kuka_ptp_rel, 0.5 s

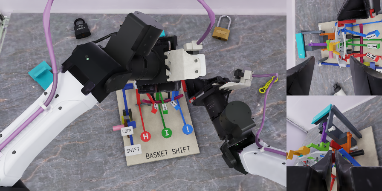R joints 26 89 26 62 8 41, 382 -116 185, 95 32 0, 24 -71 -66, 6. L joints -44 104 112 -53 8 46, 344 -27 293, 40 -60 -70, -90 -8 -44, 60. Camera 5 6 868, 42 1 -91, 0 -100 -1

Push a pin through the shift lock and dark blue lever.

R: PTP_REL {A1 -2.60, A2 -6.64, A3 1.92, A4 -2.77, A5 -0.29, A6 0.36}
R: GRIP(4.3)
L: GRIP(59.5)
